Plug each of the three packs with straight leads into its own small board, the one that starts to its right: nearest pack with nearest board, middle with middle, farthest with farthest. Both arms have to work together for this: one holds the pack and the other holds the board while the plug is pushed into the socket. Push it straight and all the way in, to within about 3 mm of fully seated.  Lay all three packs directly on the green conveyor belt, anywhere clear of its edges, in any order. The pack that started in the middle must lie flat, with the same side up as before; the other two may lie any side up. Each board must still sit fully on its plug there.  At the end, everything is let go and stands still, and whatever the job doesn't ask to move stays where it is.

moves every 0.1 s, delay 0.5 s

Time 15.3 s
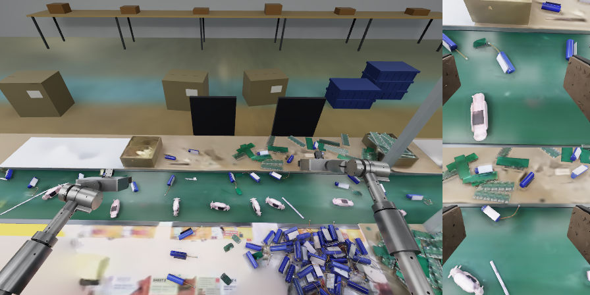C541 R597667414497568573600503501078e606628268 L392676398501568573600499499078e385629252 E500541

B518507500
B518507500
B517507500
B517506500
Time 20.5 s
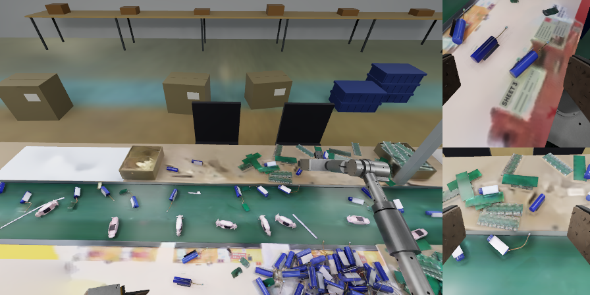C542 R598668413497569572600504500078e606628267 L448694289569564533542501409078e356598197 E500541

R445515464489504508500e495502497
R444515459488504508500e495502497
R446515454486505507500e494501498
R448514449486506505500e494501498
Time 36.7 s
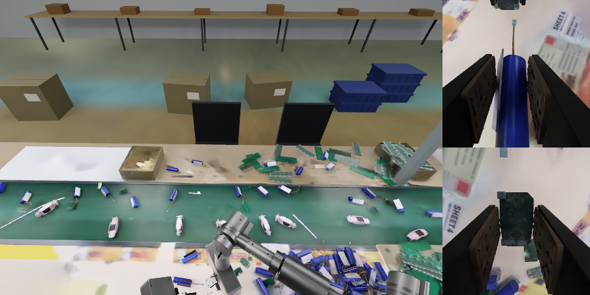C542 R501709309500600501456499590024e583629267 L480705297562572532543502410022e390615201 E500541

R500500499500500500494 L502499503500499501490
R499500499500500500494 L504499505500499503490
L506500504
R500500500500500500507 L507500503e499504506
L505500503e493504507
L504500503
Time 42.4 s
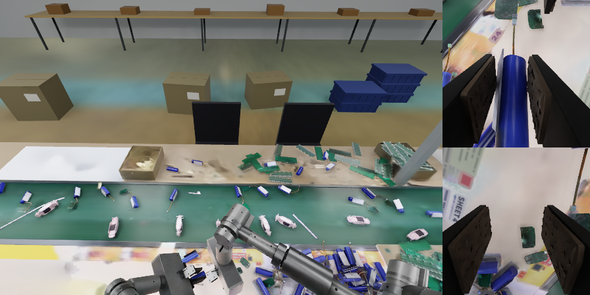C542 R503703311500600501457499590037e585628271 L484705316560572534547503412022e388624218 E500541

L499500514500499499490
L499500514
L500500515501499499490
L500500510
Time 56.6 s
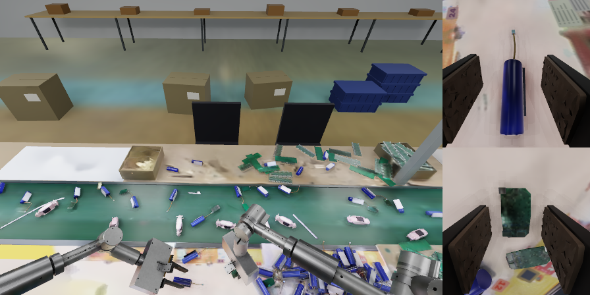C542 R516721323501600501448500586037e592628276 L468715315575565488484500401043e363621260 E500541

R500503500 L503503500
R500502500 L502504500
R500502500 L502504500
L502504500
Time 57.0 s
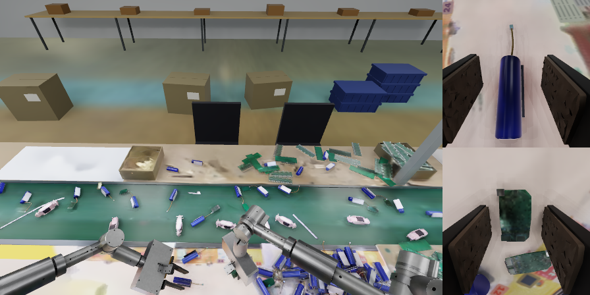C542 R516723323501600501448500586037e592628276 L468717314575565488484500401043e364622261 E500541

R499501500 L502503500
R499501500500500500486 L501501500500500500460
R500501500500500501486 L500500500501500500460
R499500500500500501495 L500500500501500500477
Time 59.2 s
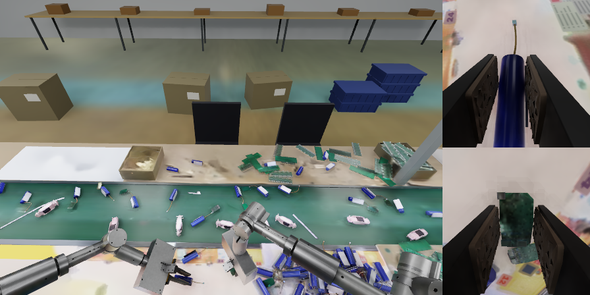C542 R515717323500600501454499589024e592628275 L471715315576564488484501401019e364622261 E500541

R493497498500506500500 L505495505
R494497499500506500500 L505495506500499500490
R495497499500506500500 L504495505
R496497499500505500500 L503496504500499500490
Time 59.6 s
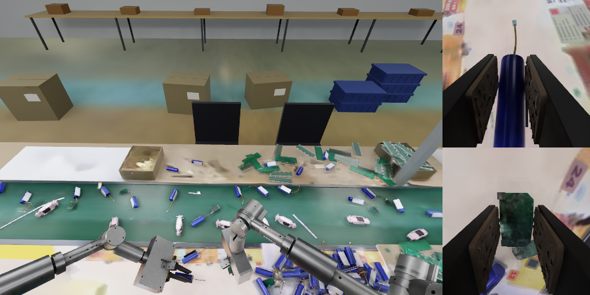C542 R512713323500600501467499594024e590628274 L472711316576564489485501401019e363621261 E500541

R496498499500504500500 L504497504
R495498499500504500500 L504498504
R496498499500505500500 L504498504
R496498499500505500500 L503498503500499500490
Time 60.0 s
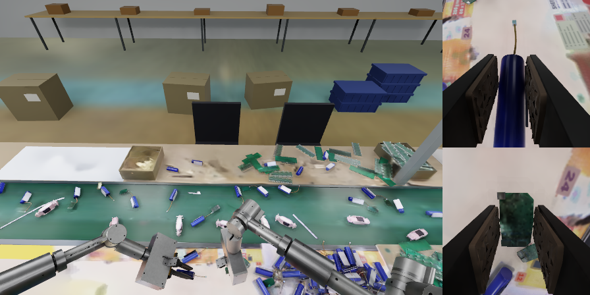C542 R510712322500600501476499597024e587628273 L473709318576564490486500401019e363621262 E500541

R496498499500504500500 L503498502
R496498499500504500500 L503498502
R496498499500504500500 L504498503
R497498499500504500500 L503498503500499500490
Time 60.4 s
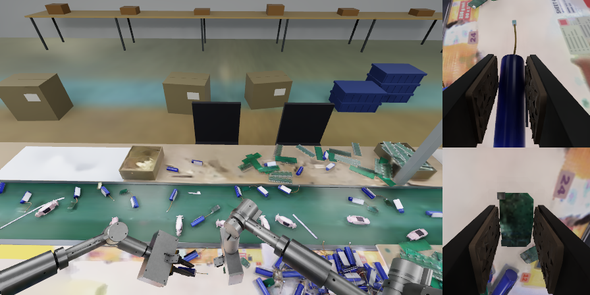C542 R508711322500600501483499599024e585628273 L475707319576565490487501401019e364621263 E500541

R497498499500504500500 L504499502
R496498499500503500500 L504500501
R496498499500503500500e498499505 L504500500
R497498500500504500500e498499505 L504500501
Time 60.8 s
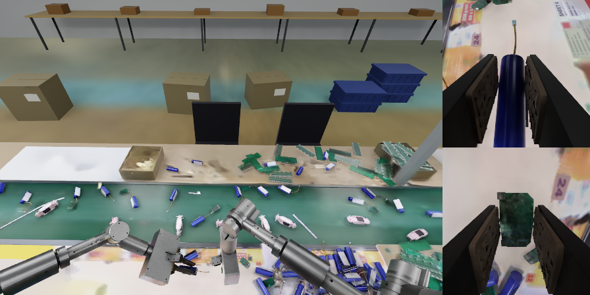C542 R506710321500600501490499600024e584627272 L476707320576565491488501401019e364621263 E500541

R497498500500503500500 L504500501
L503500500
hold
hold
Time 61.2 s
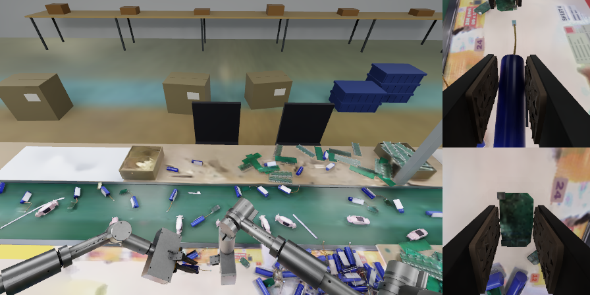C542 R505709321499600501496499600024e582627272 L478706321576565492488501401019e365622264 E500541

hold
R500500500500501500494 L503500498
R500500500500500500494 L505502496500500501490
R500500500500500500495 L504502497
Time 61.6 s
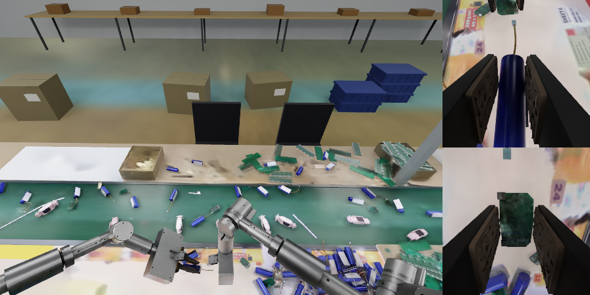C542 R504709321500600501499499600024e582627273 L479706321576565492488501401019e366622264 E500541

L505501499
L506500500
R500500500500500500508 L505500500
L504500500
L505500500
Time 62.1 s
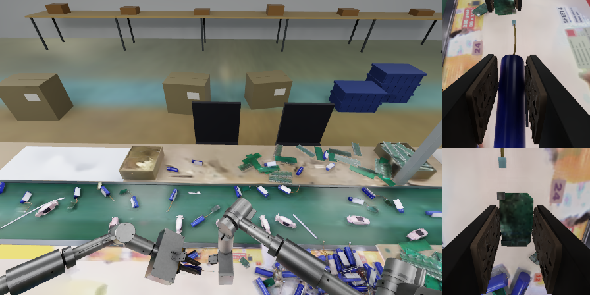C542 R504709321500600501500499600023e582627273 L480707320575565492488500401019e366622264 E500541

L505500501
L504500501
L504500500
Re502499505 L504500500
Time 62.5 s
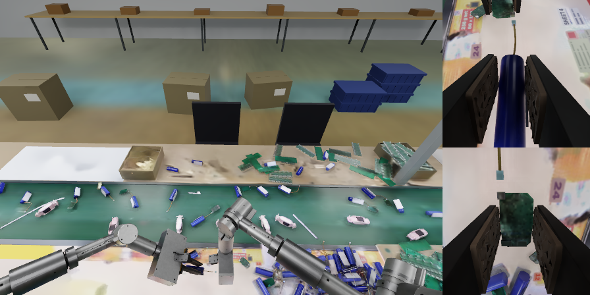C542 R504709321500600501500499600023e582627273 L482707320575565492488501401019e368623265 E500541

Re502499506 L504500500
L504500500
L503500500
hold
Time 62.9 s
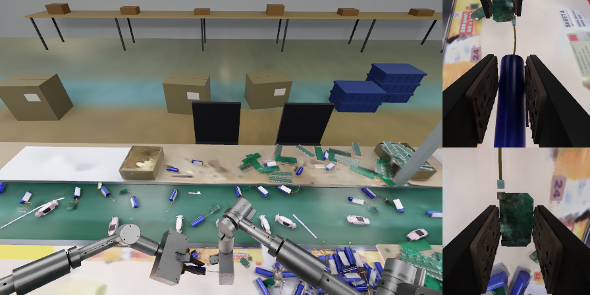C542 R505709321501600501500499600023e582627273 L484707320575566492488501401019e369623265 E500541

L499499500
L497499500
L496500500
L496500500
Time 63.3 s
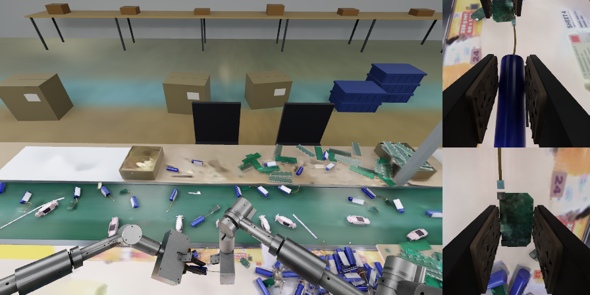C542 R506709321501600501500499600023e583627274 L485707320575566492488501401019e369623266 E500541

L497499500
hold
hold
hold
hold
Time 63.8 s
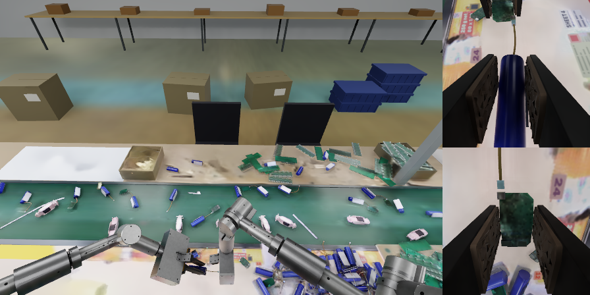C542 R505709321501600501500499600023e583627274 L484707320575566492488501401019e369623265 E500541

R500501500500500500514
R500501500500500500514
hold
hold
hold
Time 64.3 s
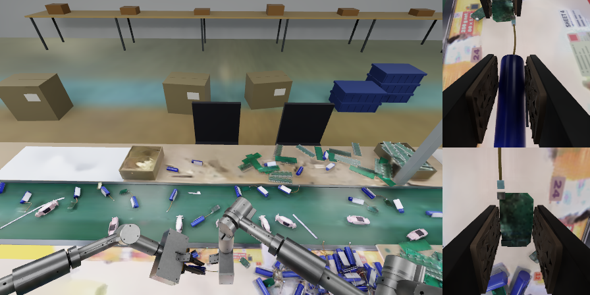C542 R505709321500600501500499600023e583627274 L483707320575566492488501401019e368623265 E500541

hold
R502493500
R505487500
R505488500
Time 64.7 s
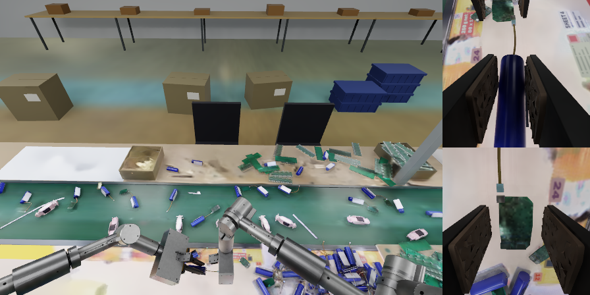C542 R504709321500600501500499600037e583627274 L484707320575565492488501401019e368623265 E500541

R504489500
R502494500
hold
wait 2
L499501514501497501490e503501502
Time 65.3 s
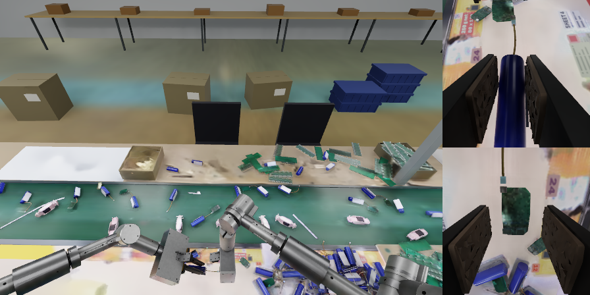C542 R505704321500600502499498600037e584627274 L484707320575565492488501401019e368623265 E500541

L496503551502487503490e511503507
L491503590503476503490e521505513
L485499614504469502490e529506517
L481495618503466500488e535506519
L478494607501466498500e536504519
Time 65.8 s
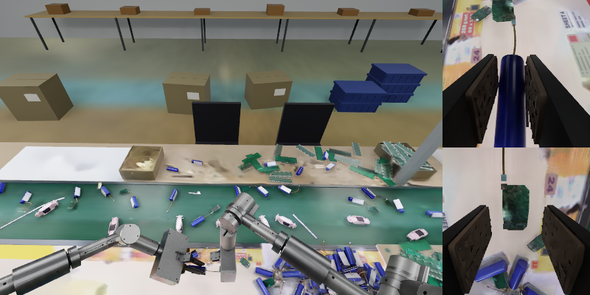C542 R505703321500600502500498600037e584627274 L484707321575566492489501401019e369623266 E500541

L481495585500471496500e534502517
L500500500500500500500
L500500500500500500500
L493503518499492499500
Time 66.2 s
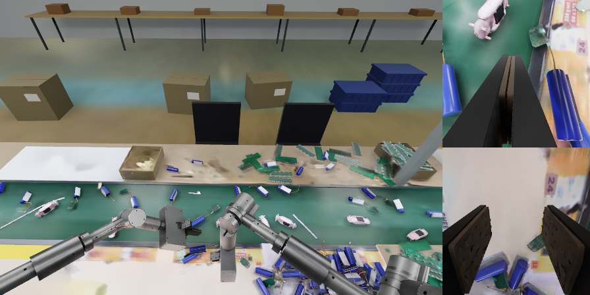C542 R505703321500600502500498600037e584627274 L478707361570568523528505404000e378625270 E500541

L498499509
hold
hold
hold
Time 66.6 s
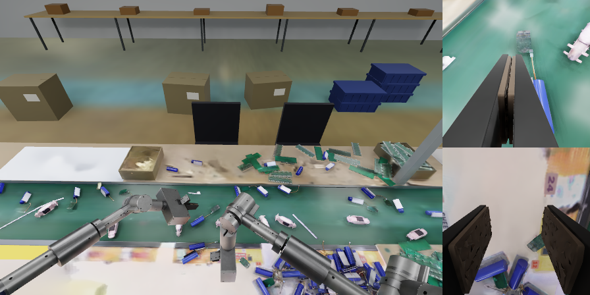C542 R505703321500600502500498600037e584627274 L473706383563566541551504414000e387626275 E500541

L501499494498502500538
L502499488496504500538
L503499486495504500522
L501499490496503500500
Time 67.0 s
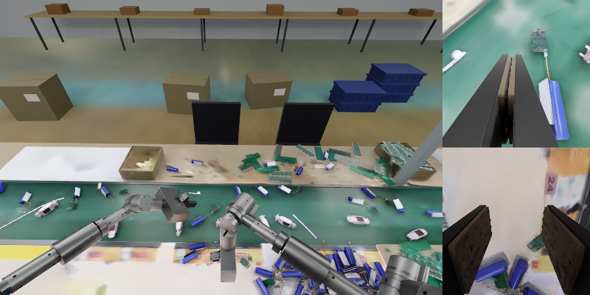C542 R506703321500600502500498600037e584627274 L472706387561566544555504417000e388626276 E500541

L501499490496503500500
L501499488495504500500
L501499486495504500500
L501499486495504500500
L502500487495504500500
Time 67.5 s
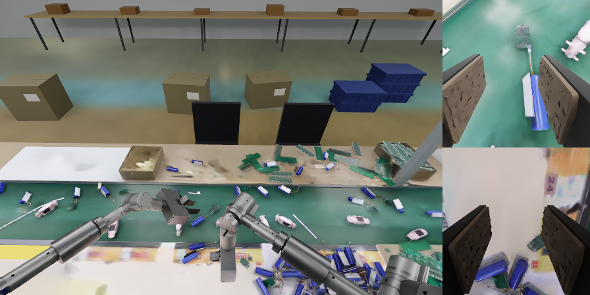C542 R506703321500600502500498600037e584627274 L473705382564568537551499414038e387626276 E500541

L502500487495504500500
L502500486495505501500
L501500486496505501500
L501500487496505501500
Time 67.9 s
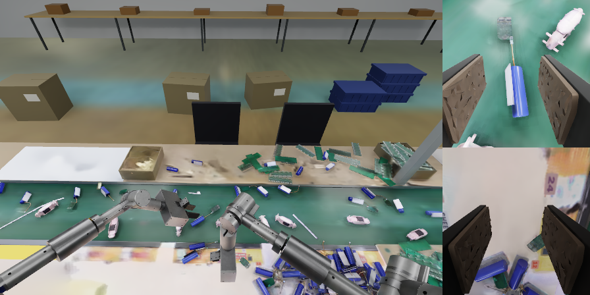C542 R506703321500600502500498600037e584627274 L474705376565570528546492412038e386625277 E500541

L501500487495504501500
L502501487495504500500
L502502487495505500500
L501502487495505501500
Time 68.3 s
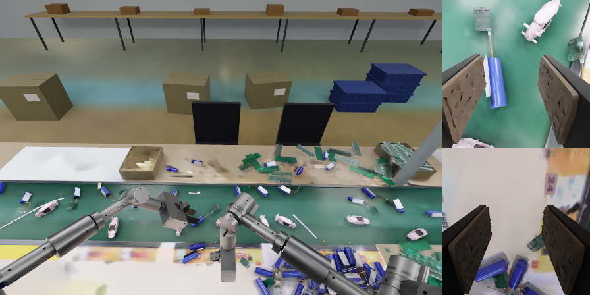C542 R506703321500600502500498600037e584627274 L475705370566573518540486410038e385625278 E500541

L501501488496504501500
L502501489496504501500
L501501493497503501500
L501501494498502501500
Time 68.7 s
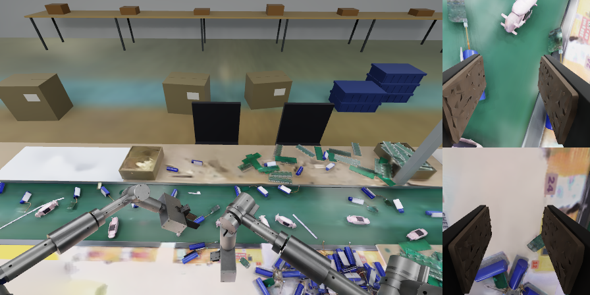C542 R506703321500600502500498600037e584627274 L475706364567574508534479408038e385624280 E500541

L501502492498503501500
L501503492497503500500
L501502494497502500500
L501501494498502501500
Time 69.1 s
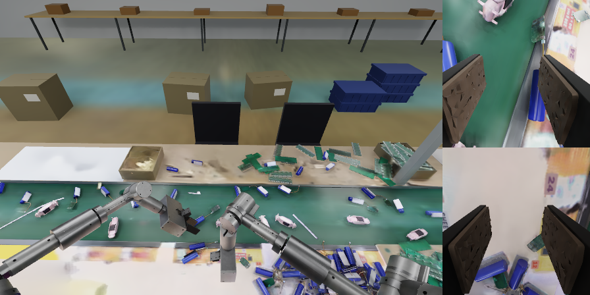C542 R506703321500600502500498600037e584627274 L476706359566575499529474408038e385623283 E500541

L501502494499502501500
L500502495498502500500
L500501496
L501501496499502501500
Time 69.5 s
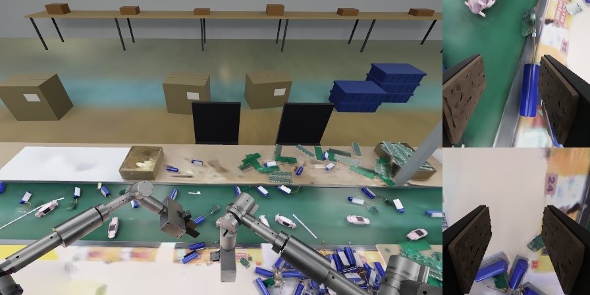C542 R506703321500600502500498600037e584627274 L476707356565576493525470408038e386623284 E500541

L501501495498502501500
L500500498
L500501498
L501502496499501500500
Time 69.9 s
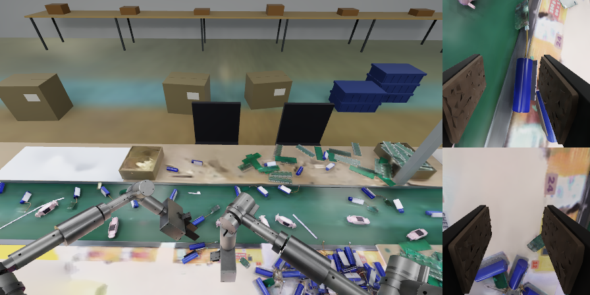C542 R506703321500600502500498600037e584627274 L476708353564576490523468408038e386622285 E500541

L500502496498502501500
L500502496
L501501496499502500500
L500502495
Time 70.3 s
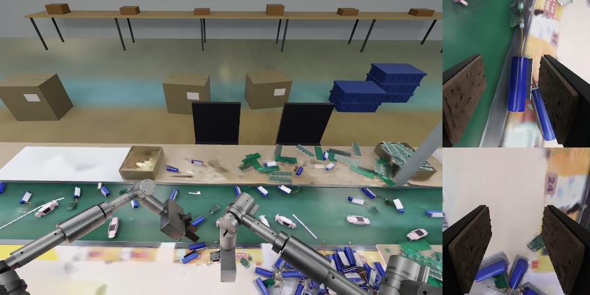C542 R506703321500600502500498600037e584627274 L476708352563576487521467408038e387622286 E500541

L500502496499502501500
L500501497
hold
hold
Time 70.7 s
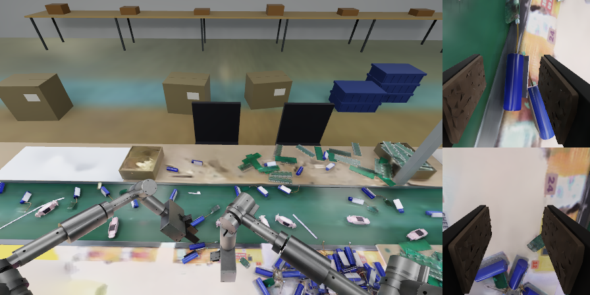C542 R506703321500600502500498600037e584627274 L476709350562577484520465408038e388622287 E500541

hold
hold
L502504499499500499500
L503507498498500498500
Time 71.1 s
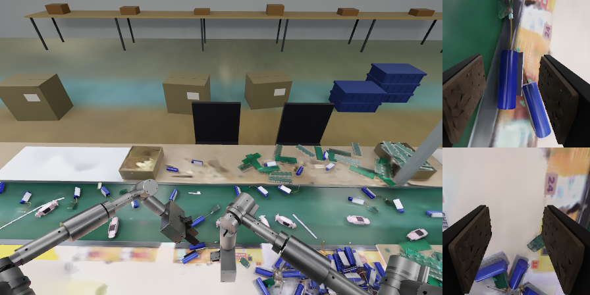C542 R506703321500600502500498600037e584627274 L476710349561577482518464409038e388621288 E500541

L504507498
L504506499499499499500
L504506499499499498500
L503506499
L503504499
L502503499
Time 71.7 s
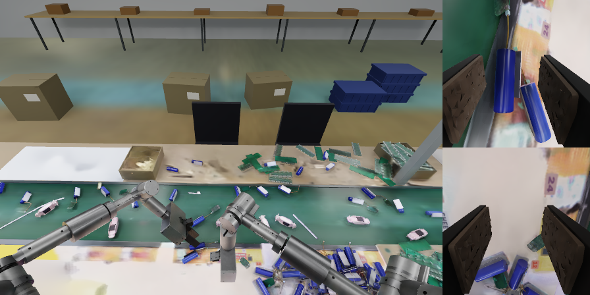C542 R506703321500600502500498600037e584627274 L477712348562576480517462409038e390621288 E500541

L502504500
L502504500
L502503499500500499500
L502504499
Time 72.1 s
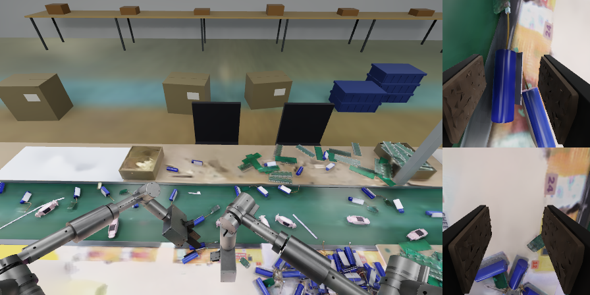C542 R506703321500600502500498600037e584627274 L478714347564574480517461410038e392621289 E500541

L502504500
L502502500
L502503499
L502504499
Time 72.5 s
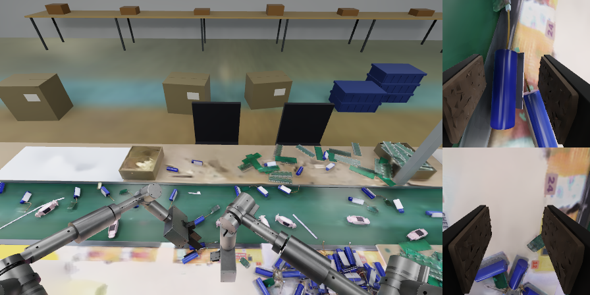C542 R506703321500600502500498600037e584627274 L479716347564574480517461410038e393621289 E500541

L502504500
L502504500
L502503500
L501501500500501500462
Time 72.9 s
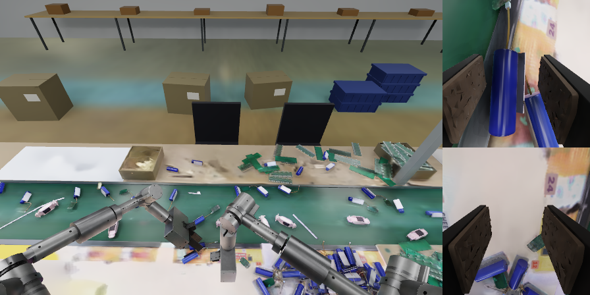C542 R506703321500600502500498600037e584627274 L480717347564574480517460410038e394621289 E500541

L500500500500500500462
L500500500500500500481
L500500500499500500481
L500500501500500500481
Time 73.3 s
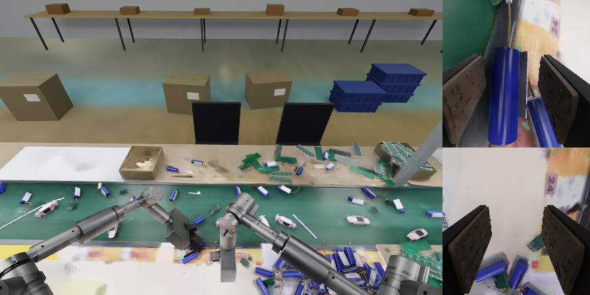C542 R506703321500600502500498600037e584627274 L480719346564574480517460410038e395621290 E500541

hold
hold
hold
hold
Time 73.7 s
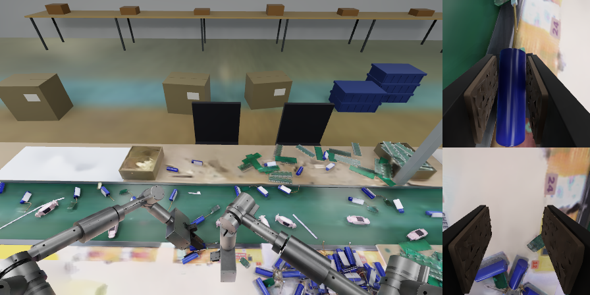C542 R506703321500600502500498600037e584627274 L481719346564574479517460410020e396621290 E500541

R501501501500501500500 L500494500
R502502501500503500500 L500488501502500500490
R503502501500503500500 L500487501
R503502502500503500500 L499487502502500501490
R503502502500503500500 L499487502
R502501501 L499491500502500500490
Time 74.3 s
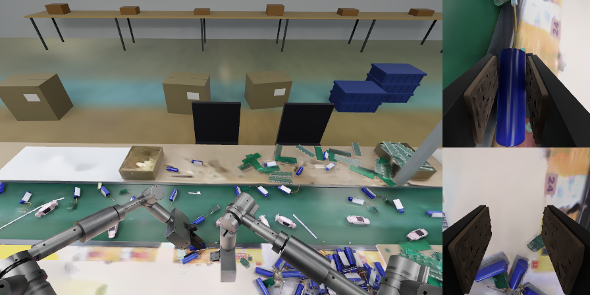C542 R506703321500600502500498600037e585627274 L481718347565574480516461410020e395621290 E500541

R502502501500503500500 L499492505503499500490
R503503502500504500500 L497492508504498501490
R504502502500504500500 L497491509504497501490
R503502502500504500500 L497491509504497501490
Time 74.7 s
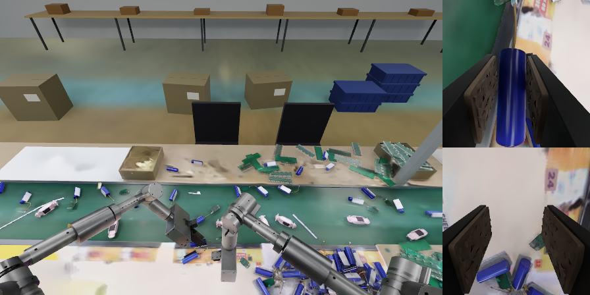C542 R507704321500600501504499600037e585627273 L482712348564574482516463408020e392622288 E500541

R503503502500504500500 L497491509504497502490
R503502502500504500500 L498490509504497502490
R503502501 L499494505
R503502502500503500500 L498499507503498500490
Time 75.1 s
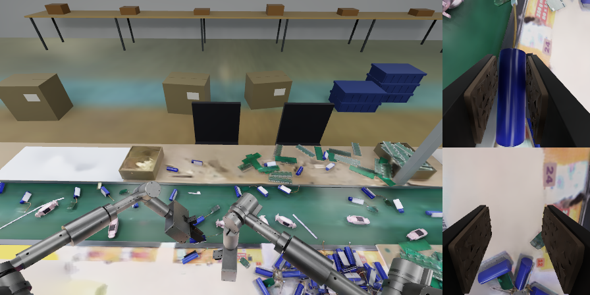C542 R508705322500600501509499600037e585627273 L481708350564575487519468407020e389622285 E500541

R503503502500504500500 L497501512504496501490
R504503502500504500500 L496501514504495502490
R504503502500505500500 L497500514504496502490
R504503503500505500500 L497500514504496502490
